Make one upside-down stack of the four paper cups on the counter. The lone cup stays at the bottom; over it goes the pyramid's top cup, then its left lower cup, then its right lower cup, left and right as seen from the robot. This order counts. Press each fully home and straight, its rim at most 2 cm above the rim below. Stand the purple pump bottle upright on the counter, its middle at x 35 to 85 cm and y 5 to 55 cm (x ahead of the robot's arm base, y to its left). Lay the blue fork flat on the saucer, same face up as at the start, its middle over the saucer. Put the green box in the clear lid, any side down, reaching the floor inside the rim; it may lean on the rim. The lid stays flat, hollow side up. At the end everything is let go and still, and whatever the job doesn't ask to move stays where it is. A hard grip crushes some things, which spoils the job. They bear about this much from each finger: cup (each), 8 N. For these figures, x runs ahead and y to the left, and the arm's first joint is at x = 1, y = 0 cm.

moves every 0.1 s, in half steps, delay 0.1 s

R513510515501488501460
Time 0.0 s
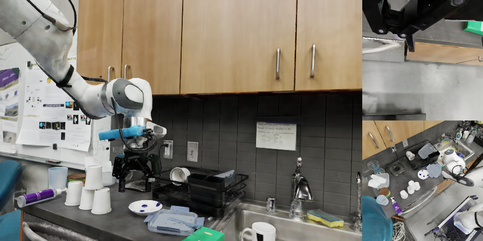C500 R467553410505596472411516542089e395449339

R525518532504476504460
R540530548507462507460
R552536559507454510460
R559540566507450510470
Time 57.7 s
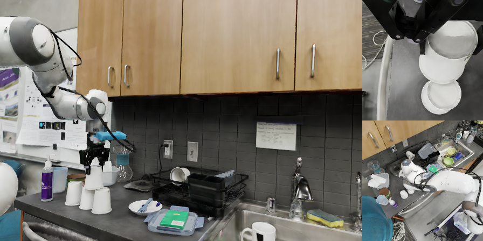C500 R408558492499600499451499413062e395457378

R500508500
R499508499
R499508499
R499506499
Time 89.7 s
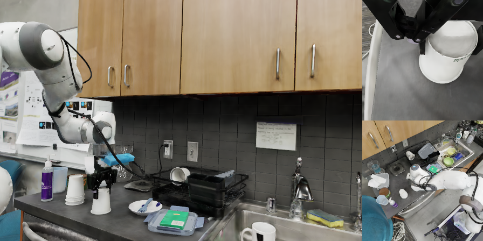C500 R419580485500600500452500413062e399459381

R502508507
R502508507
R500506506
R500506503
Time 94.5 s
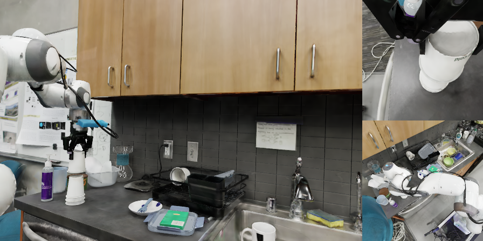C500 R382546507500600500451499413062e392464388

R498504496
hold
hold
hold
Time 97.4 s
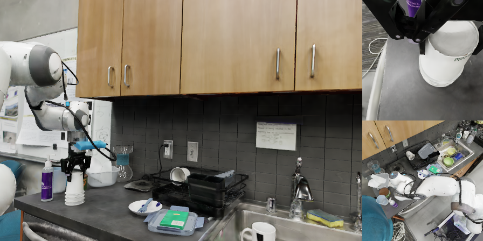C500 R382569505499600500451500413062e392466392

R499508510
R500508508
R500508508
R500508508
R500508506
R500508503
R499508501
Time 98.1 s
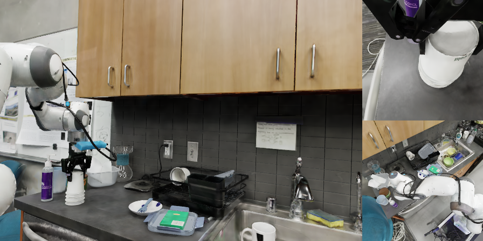C500 R382570506499600500451500413062e392467392

R500508500
R500508500
R500508500
R500506500
R499506499
R500506497
R500506497
R500506497
R500506497
R500506497499498499518
R500506497499498499518
R500506497499498499515
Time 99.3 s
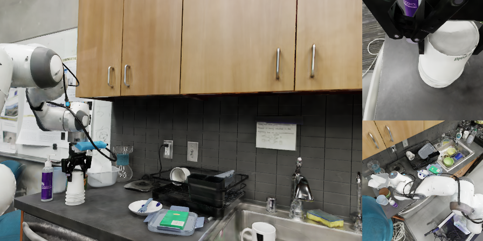C500 R382571506500600499452499412075e392467393

R499494501500500500505
R499484501
R499482501
R500486497
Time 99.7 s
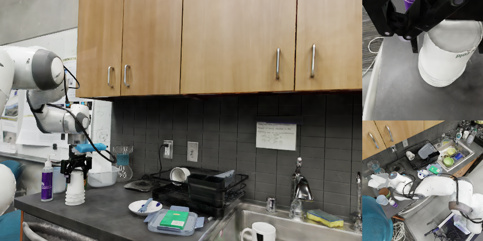C500 R382572507500600500452500412080e392468394

R501490493
R501494490
R501494490
R500496489
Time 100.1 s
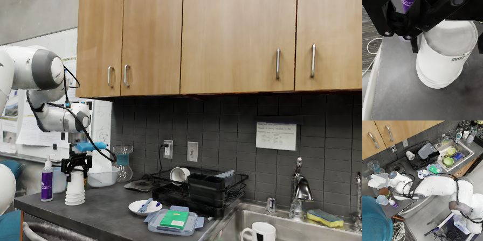C500 R382571508500600500452500412080e392468394

R500470489
R501442490
R500408494
R499384499
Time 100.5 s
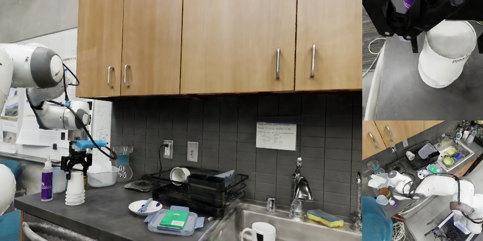C500 R382565506500600499452499412080e392466391

R499384501
R499396504
R500436506
R499472507
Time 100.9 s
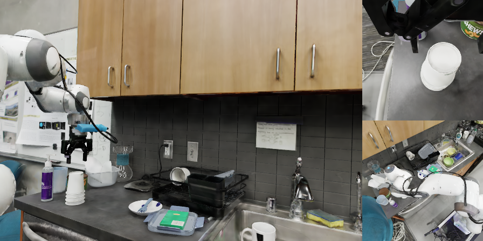C500 R382547506500600500452500412080e392463388

R499500507
R499510507
R497510509
R497508509
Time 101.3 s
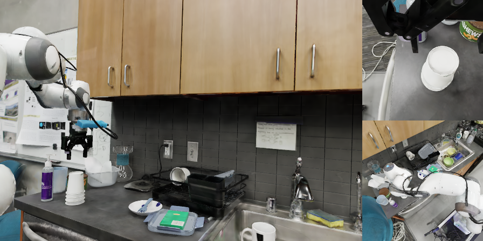C500 R382547506500600499452499412080e392463387

R497504509
R499500507
R499498504
R500496503
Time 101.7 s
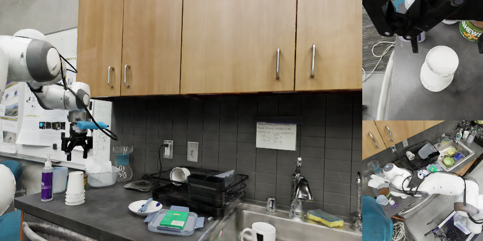C500 R382548507500600499452499412080e392464388

hold
hold
hold
hold
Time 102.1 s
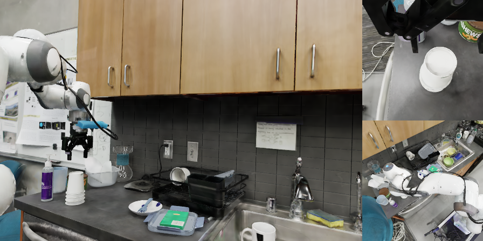C500 R382547507500600500452499412080e392464388

hold
hold
hold
hold
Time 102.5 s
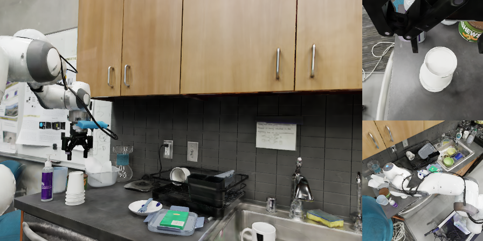C500 R382547507500600499452499412080e392464388

hold
hold
hold
hold
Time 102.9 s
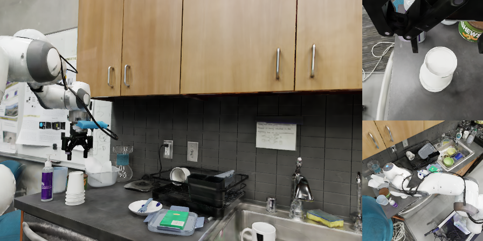C500 R382547507500600499452499412080e392464388

hold
hold
hold
hold
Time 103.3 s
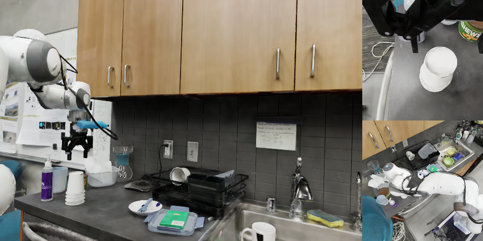C500 R382547507500600499452499412080e392464388

done
